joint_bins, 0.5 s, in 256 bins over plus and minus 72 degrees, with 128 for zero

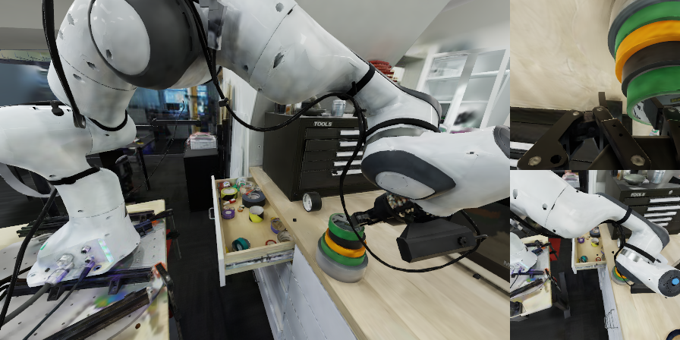R joints -47 48 13 -77 33 115 -127, 647 -326 149, 30 54 -79, -93 34 -12, 40. Camera 177 -538 457, 44 82 -36, 89 -46 3

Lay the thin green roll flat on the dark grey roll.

127 122 128 129 128 121 131 133
